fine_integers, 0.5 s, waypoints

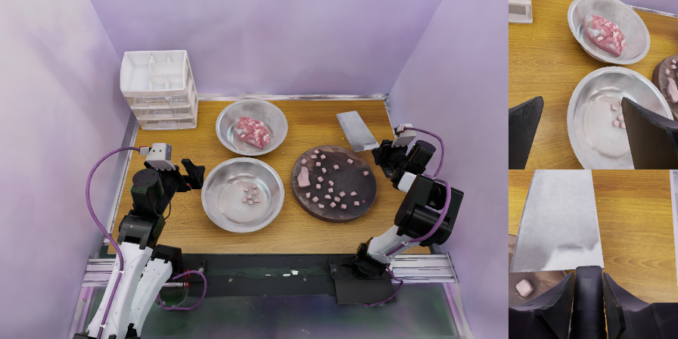R 402 -425 104, 92 13 -37, 12 -99 -3, 30. L 250 236 248, 94 -25 -25, -17 -94 30, 86. Camera -169 45 965, 50 -1 -87, -1 -100 0
40163,-42461,10424,-25179,-1246,-17068,2983,25048,23565,24750,22400,601,16630,8560

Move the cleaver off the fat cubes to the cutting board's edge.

46954,-45034,7546,-24242,-2524,-17550,0,25051,23563,24774,22392,597,16639,8560
